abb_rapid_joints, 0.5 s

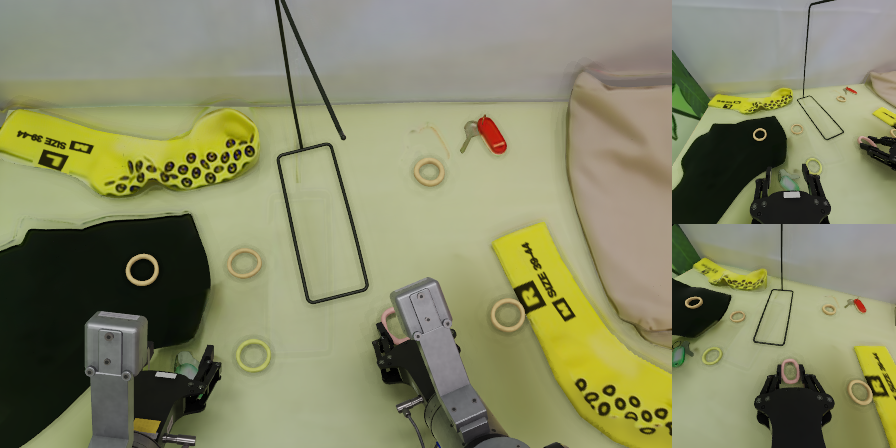R joints -22 9 -20 -118 0 43 0, 378 -65 23, 71 29 -65, 38 -93 0, 31. L joints 37 17 14 -135 -18 42 21, 333 172 73, 76 -7 -64, -10 -100 0, 57. Camera 154 -5 851, 39 2 -92, 1 -100 -1
T_ROB_R: MoveAbsJ [-22.5,9.4,-19.7,-117.8,0.0,43.1,-0.4], vmax, fine, tool0;
T_ROB_R: g_MoveTo 31.2;
T_ROB_L: MoveAbsJ [37.2,17.3,14.1,-134.7,-18.3,42.0,20.8], vmax, fine, tool0;
T_ROB_L: g_MoveTo 57.1;

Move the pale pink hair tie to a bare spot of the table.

T_ROB_R: MoveAbsJ [-21.8,10.6,-20.4,-116.0,2.0,41.4,-1.8], vmax, fine, tool0;
T_ROB_R: g_MoveTo 31.3;
T_ROB_L: g_MoveTo 56.1;
